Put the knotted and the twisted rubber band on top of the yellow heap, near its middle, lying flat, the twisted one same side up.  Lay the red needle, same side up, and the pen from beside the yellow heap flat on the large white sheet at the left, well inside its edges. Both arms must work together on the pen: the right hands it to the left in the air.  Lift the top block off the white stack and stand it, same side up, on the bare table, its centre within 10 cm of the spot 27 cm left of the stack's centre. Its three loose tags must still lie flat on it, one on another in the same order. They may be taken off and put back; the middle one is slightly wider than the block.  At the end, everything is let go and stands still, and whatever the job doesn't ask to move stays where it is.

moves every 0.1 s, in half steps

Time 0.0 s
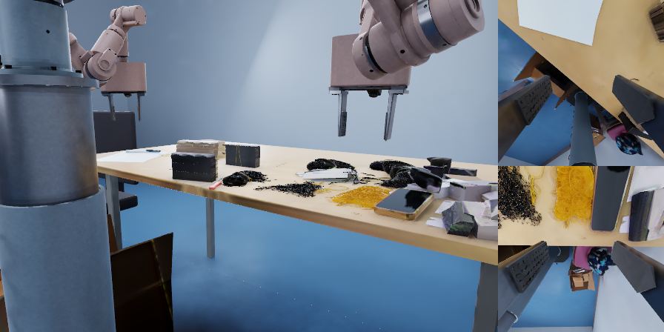C510 R560519415498600500580501439082e548485368 L396517546501600503599499510082e388485497

R497504516
R493506536 L503498501
R487512574 L504498501
R483518605e485474560
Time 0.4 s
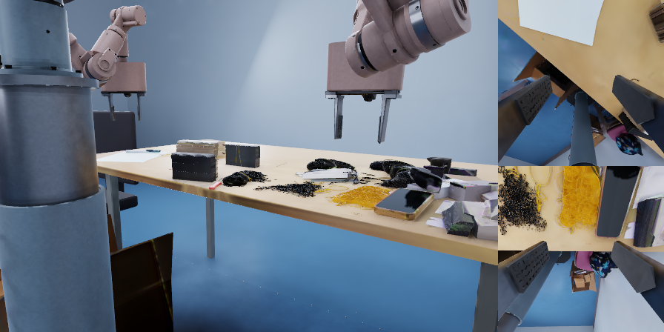C510 R559521425498600499579501439082e546483374 L395517546501600503599499510082e388485498

R477520624e477466574
R477520631
R476524633
R476526633
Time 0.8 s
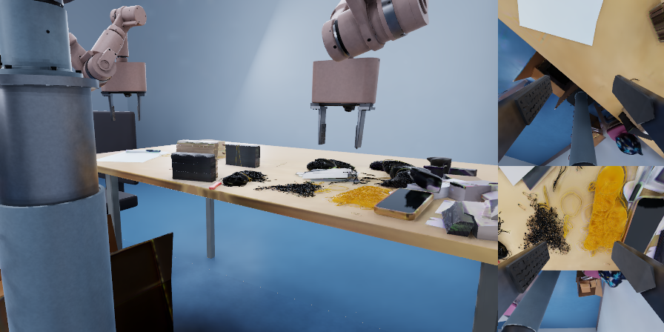C510 R556528450498600499579501439082e540475390 L396517546501600503599499510082e388485497

R480538621
R485548609501500497500
R489542573
R490526546
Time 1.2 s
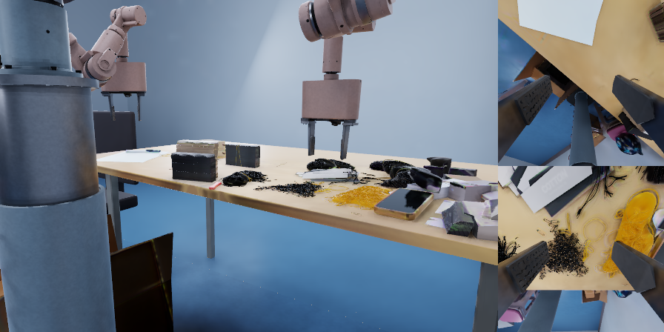C510 R554537467498600499579501438082e533466402 L396517546501600502599499510082e388485497

R494510525
R496500512
R496496508
R498496507
R498498505
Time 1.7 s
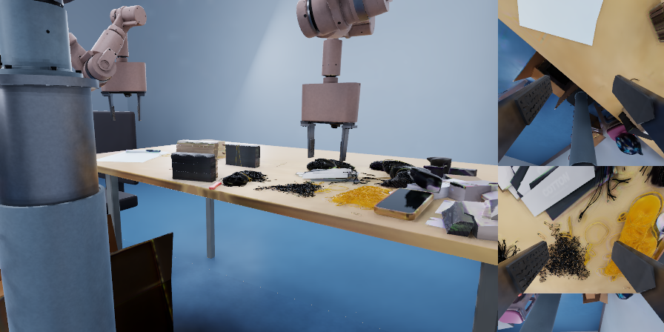C510 R554538468499600499579501438082e532465403 L396517546501600502599499510082e388485497

R496498508
R498498505
R499498503
hold
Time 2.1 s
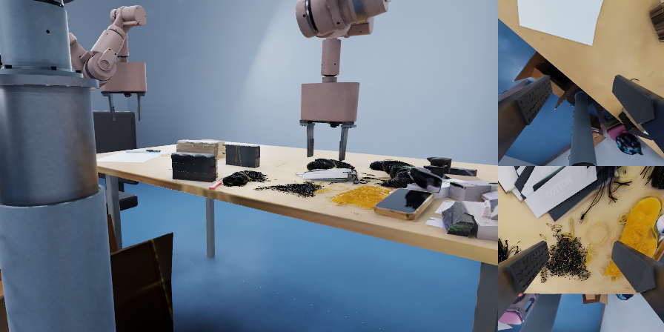C510 R554538469499600500579501439082e532465404 L396517546501600502599499510082e388485497

hold
hold
hold
R499512509503500497482
R500524517504498494482
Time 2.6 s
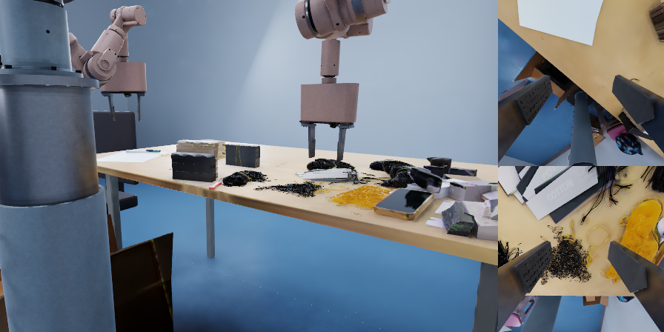C510 R554539471500600501579501439070e531466403 L396517546501600502599499510082e388485497

R498550532512494492460
R499570547517492488460
R496564527510496492473
R494546508502498499487
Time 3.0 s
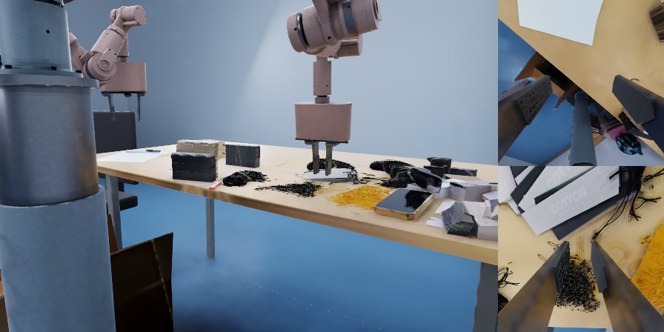C510 R553551477506599509581500442025e528471402 L396517546501600502599499510082e388485497

R498524501500500500494
R498506501
hold
hold
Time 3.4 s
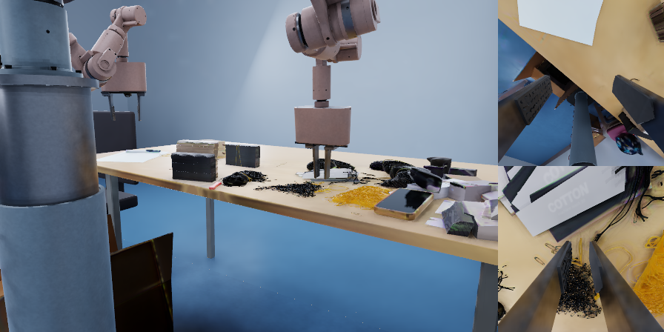C510 R553552477506599509581500442021e527471402 L396517546501600502599499510082e388485497

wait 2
R500510500
R500522500498502501500
R498524501
R498518501
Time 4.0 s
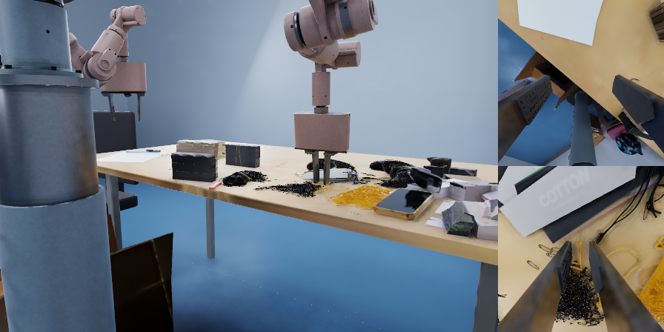C510 R553557477506599508581500441021e527470403 L396517546501600502599499510082e388485497

R500512500
R500510500
R501508502
R501508502
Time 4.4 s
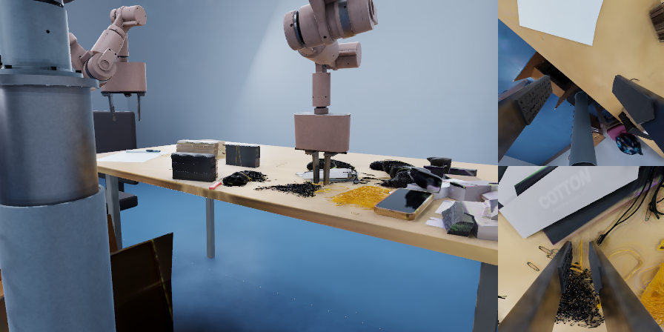C510 R553557477506599508581500441020e527470403 L396517546501600502599499510082e388485497

R501506502
R501504502
R501504502500500500495
R501504502500500500495
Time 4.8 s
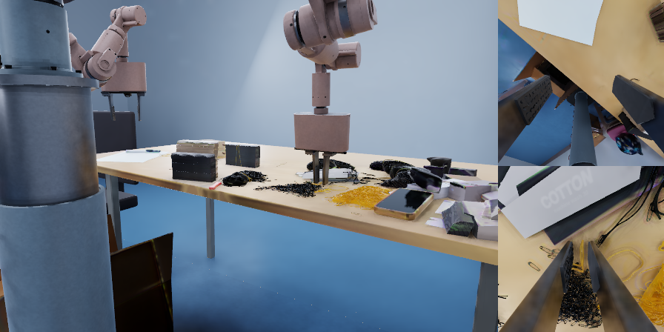C510 R553557477506599509581500441017e527470403 L396517546501600502599499510082e388485497

R502504499502500499495
R501502497500502500495
R499498498500502500495
R499498496498502501495
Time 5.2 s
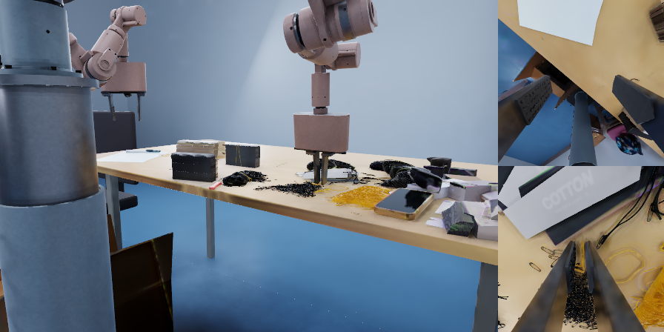C510 R553557477506599509581501441010e526471403 L396517546501600502599499510082e388485497

R499498496500500500495
R499500498500500500495
R500502500500500500495e498492507
hold
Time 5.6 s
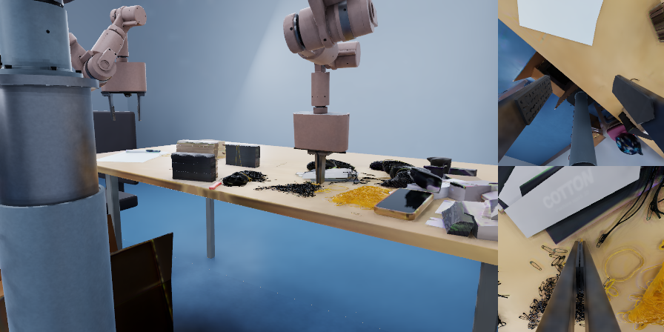C510 R553556477506599509581501441000e526471402 L396517546501600502599499510082e388485497

Re500492506
Re500492506
Re498492507
Re498492507
Re498492507
Re498492507
Re498492507
R499492498
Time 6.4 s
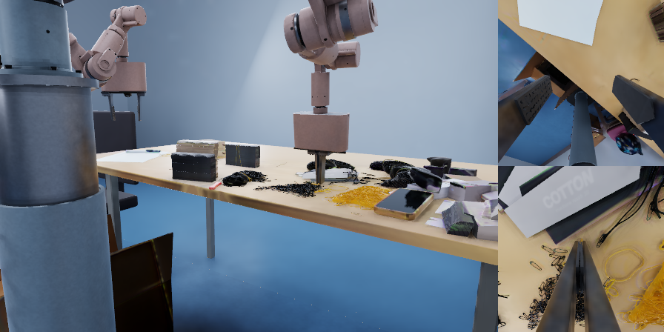C510 R553556477506599509581501441000e527471402 L396517546501600502599499510082e388485497

R499486498
R502486499500500500514
R503486503500500500514
R503490503500500500514
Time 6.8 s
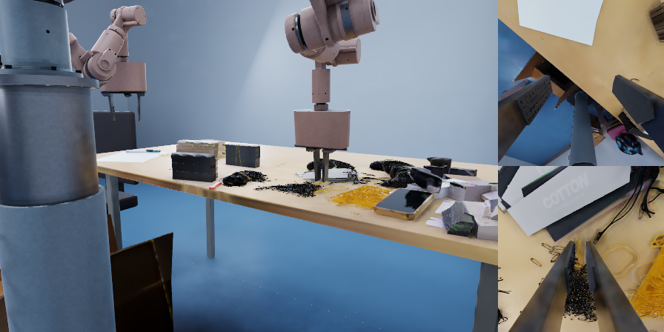C510 R553554477506599509581500441015e527471402 L396517546501600502599499510082e388485497

R501492504500500500507
hold
hold
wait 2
R499506503
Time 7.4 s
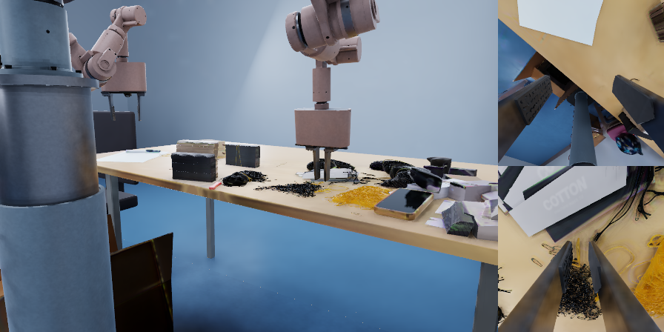C510 R553554477506599508581500441020e527471403 L396517546501600502599499510082e388485497

R497514503
R496514501
R496510501
R500508500
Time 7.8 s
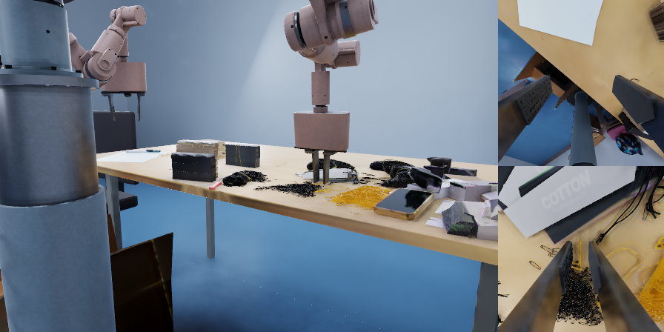C510 R553556477506599508580500441020e527470403 L396517546501600502599499510082e388485497

R500508500
R500506500
hold
hold
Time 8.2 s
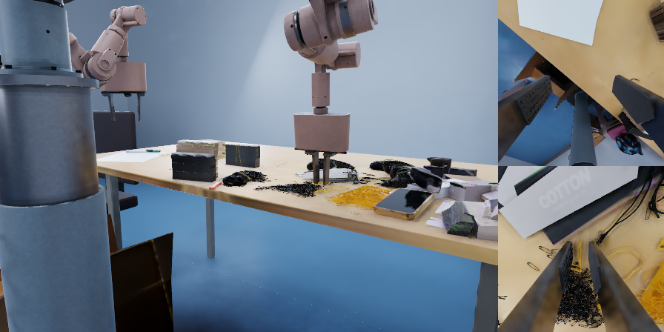C510 R553557477506599508580500441020e527470403 L396517546501600502599499510082e388485497

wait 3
R500502500500500500495
R500502500500500500495
R498500501500500500495
R500500500500500500495
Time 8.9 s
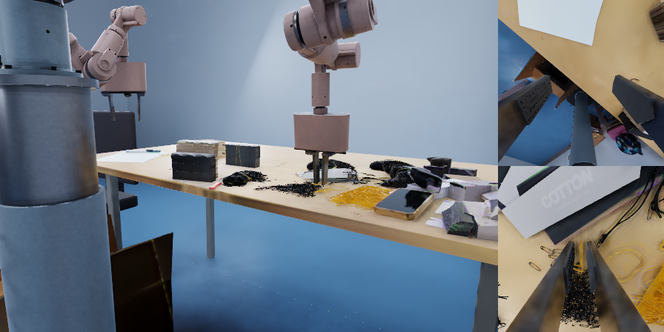C510 R553557477506599509580501440014e527470403 L396517546501600502599499510082e388485497

R500500500500500500495
R500500500500500500495
R500500500500500500495
hold
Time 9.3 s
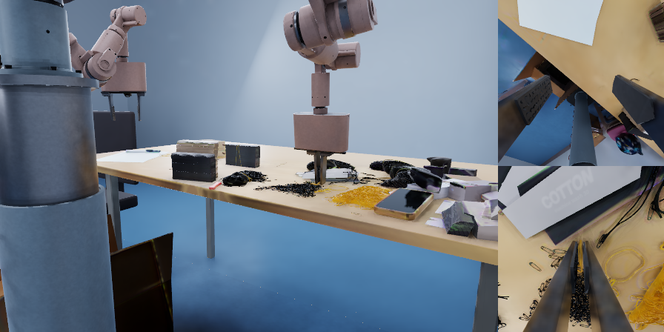C510 R553557477506599509580501440005e527470403 L396517546501600502599499510082e388485497

hold
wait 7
R500484500
R500468500
R509454489
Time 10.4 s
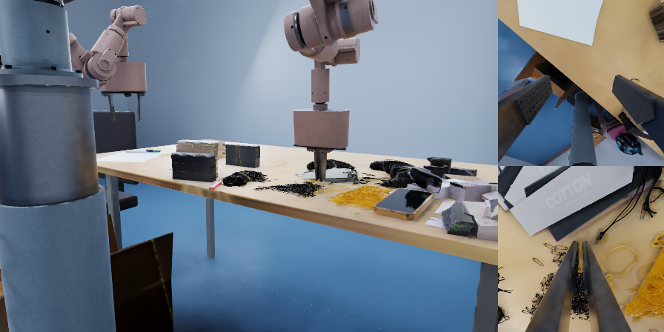C510 R553554477506600508581500441004e527471403 L396517546501600502599499510082e388485497

R517444477
R542464443
R559488414
R571504393
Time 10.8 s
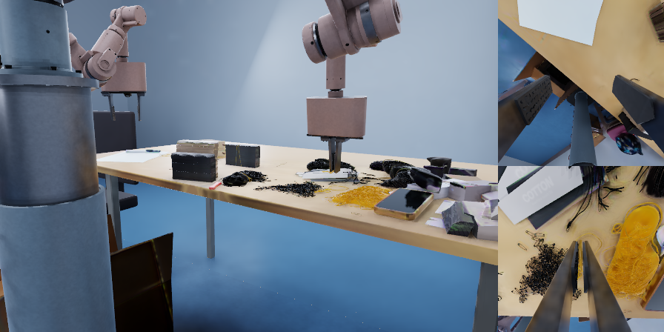C510 R561546464506599509581500441004e535477392 L396517546501600502599499510082e388485497

R574504390
R571506393
R566506401
R543522434
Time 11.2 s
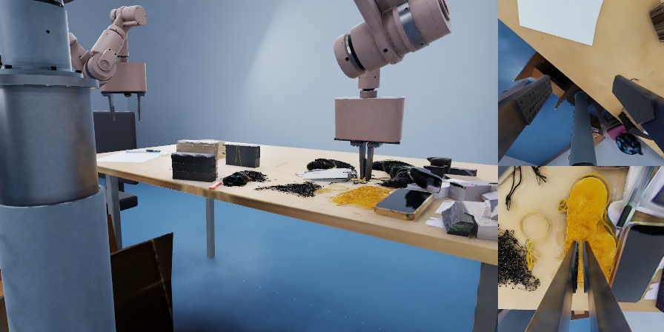C510 R574547445506599509581500441004e543484376 L396517546501600502599499510082e388485497

R522536467
R507534489
R501526496
R500512500
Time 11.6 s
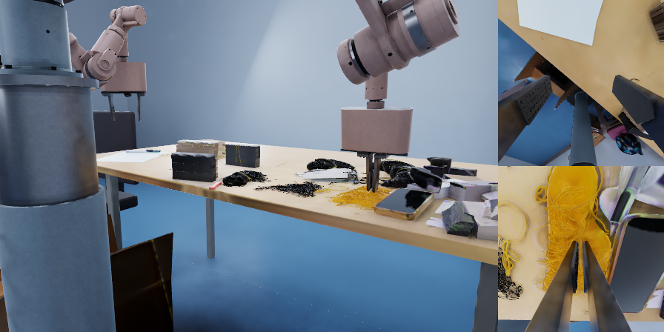C510 R576553442506599508580500441004e544486372 L396517546501600502599499510082e388485497

hold
hold
hold
hold
R500500500500498500511
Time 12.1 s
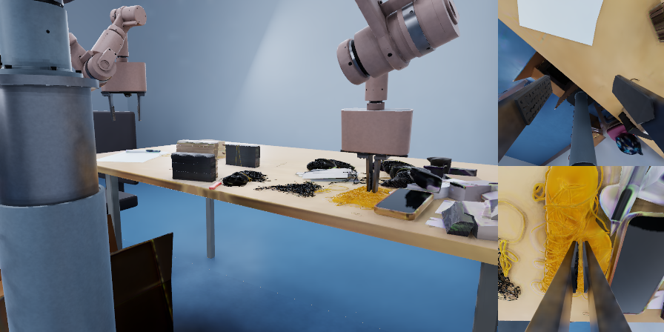C510 R576554442506599508581500441007e544486372 L396517546501600502599499510082e388485497

R500500500500500500511
R500500500500500500505
hold
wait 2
R500486500
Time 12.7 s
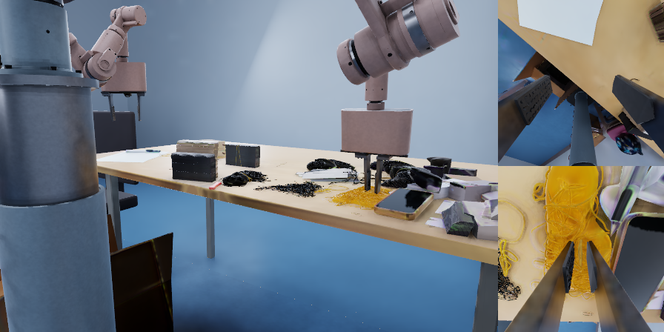C510 R576553442506599508581500441015e544486373 L396517546501600502599499510082e388485497

R501470502
R499472511503518501500
R499482515503536501500
R498492524501552504500
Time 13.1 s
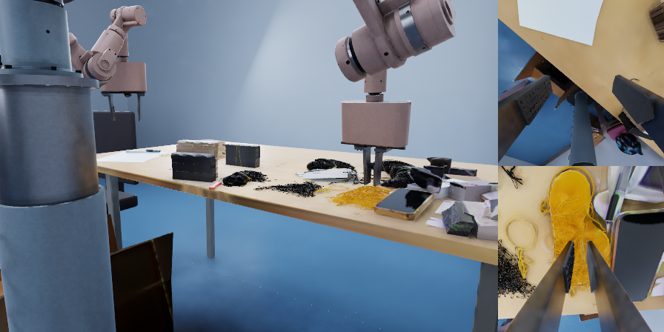C510 R576549444507599508568501427015e543485376 L396517546501600502599499510082e388485497

R498496530502564506500
R495498535503568508505
R495498535503568508505
R496498537503568508505
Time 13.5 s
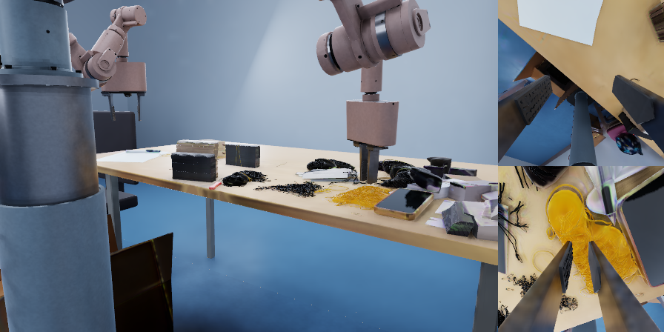C510 R576549450505600506523504403020e538482386 L396517546501600502599499510082e388485497

R496498537502568506500
R495498535502570506500
R495496535503570508500
R495498535503568508500
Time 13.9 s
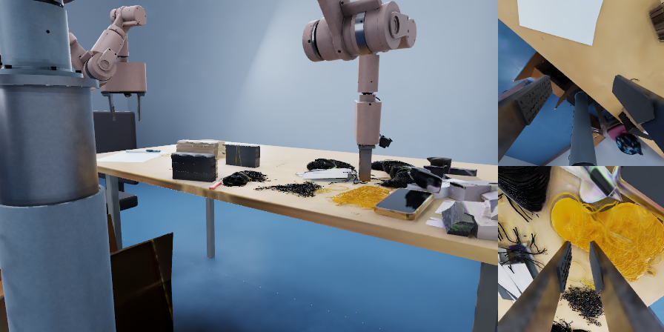C510 R576549457504600504469505405022e534476395 L396517546501600502599499510082e388485497

R495498535502566506500
R496500531501554504505
R498502526503540503505
R501516521503520501500
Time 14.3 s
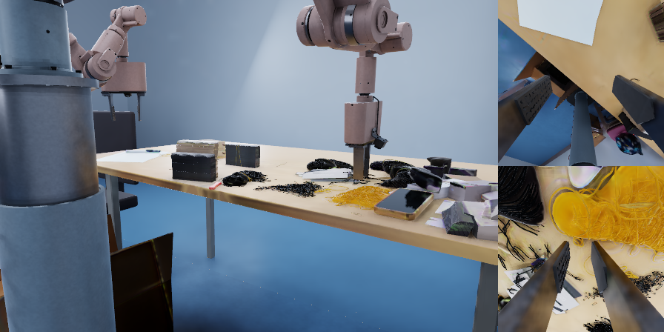C510 R575550462503600505437505423027e533469401 L396517546501600502599499510082e388485497

R501528516
R501518508
R499504504
hold
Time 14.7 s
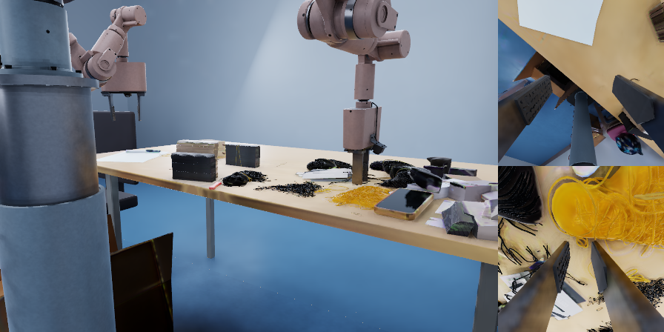C510 R576553464503600505436506423027e533467402 L396517546501600502599499510082e388485497

hold
hold
hold
R498506501
R496514501
